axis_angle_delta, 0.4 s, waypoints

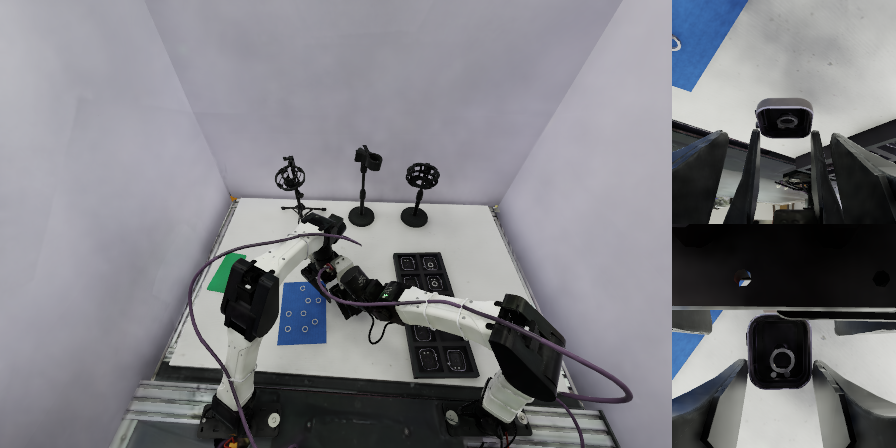R 280 30 81, 53 42 -74, 63 -78 1, 43. L 309 58 92, -12 -10 -99, 62 -78 0, 70. Camera -77 43 832, 66 2 -75, 0 -100 -3

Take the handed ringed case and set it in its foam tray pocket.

right position: -5.7 -15.9 1.3; rotation: -0.10 0.03 -0.99 20.6; gripper: 0.0
left position: 2.2 8.7 1.5; rotation: 0.68 0.58 0.45 0.6; gripper: 7.0
